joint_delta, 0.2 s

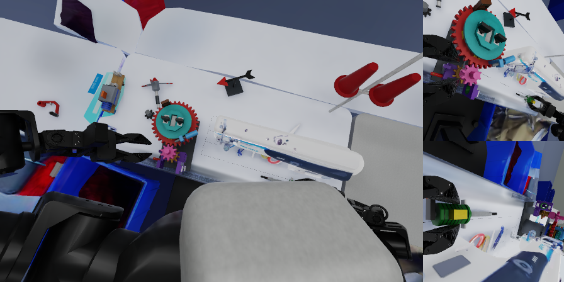R joints 19 -43 3 -67 -9 -57 68, 220 -271 27, 16 87 -47, 96 -3 27, 38. L joints 4 132 -62 -134 48 -33 -11, 206 282 209, 24 -64 -73, -93 -36 1, 28. Camera 149 58 863, 20 5 -98, 24 -97 0

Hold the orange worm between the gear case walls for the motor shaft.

R500500500500500500500486 L472484454519518489519501
